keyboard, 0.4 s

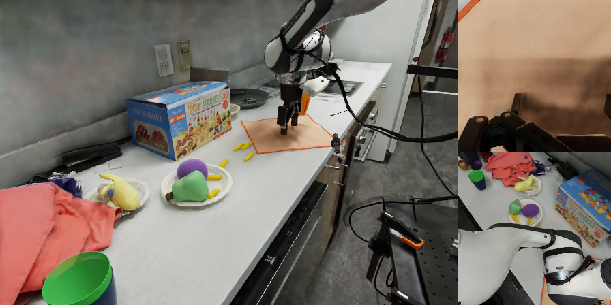R 197 369 843, 2 100 0, -57 1 -82, 87. Camera 378, -2 47 88, 100 4 0

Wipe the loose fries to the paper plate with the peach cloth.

> d1 f11 s5
